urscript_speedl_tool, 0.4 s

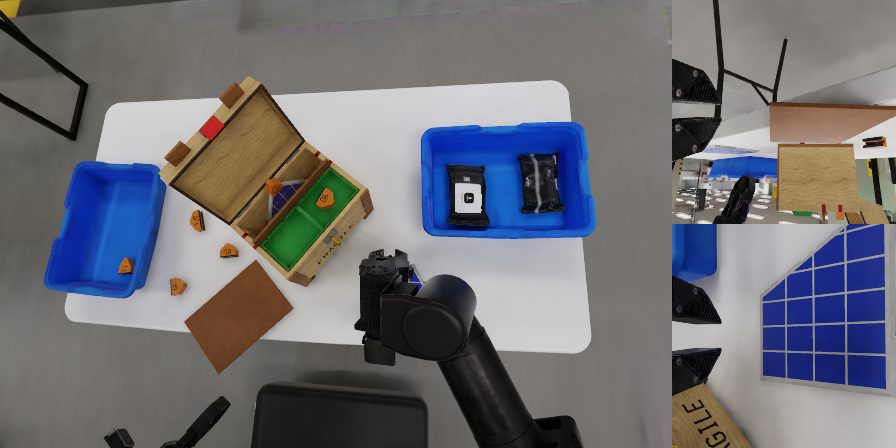R -26 771 124, 3 91 41, -100 0 7, 22. L -391 835 -173, 61 30 73, 22 -95 21, 12. Camera 855, -17 96 24, 99 17 0

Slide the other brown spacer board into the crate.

speedl(in_tool([0.000, 0.000, 0.000, 0.00, 0.00, 0.00]), a=5) # right
rq_move(201) # right
speedl(in_tool([0.038, -0.034, 0.037, -0.46, 0.90, -0.20]), a=5) # left
rq_move(227) # left
